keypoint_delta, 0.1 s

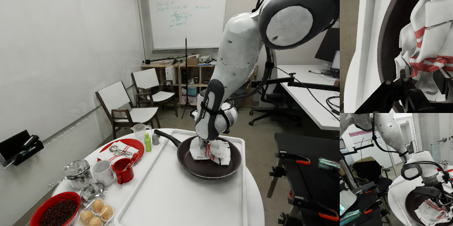R 154 564 733, 4 95 30, -13 30 -94, 38. Camera 627, -3 45 89, 100 7 0

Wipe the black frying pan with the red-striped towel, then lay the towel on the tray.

R481501497476511466482488538
